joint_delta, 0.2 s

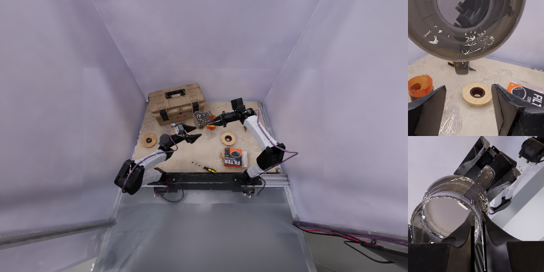R joints 20 91 89 -50 -58 87, 276 -28 324, 0 91 -42, -71 -29 -64, 6. L joints -28 66 24 62 36 -14, 251 48 272, 40 -88 25, -91 -40 5, 55. Camera -162 16 961, 48 -1 -88, 0 -100 1

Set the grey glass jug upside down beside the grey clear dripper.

R500500500499500500494 L483522523489471521501
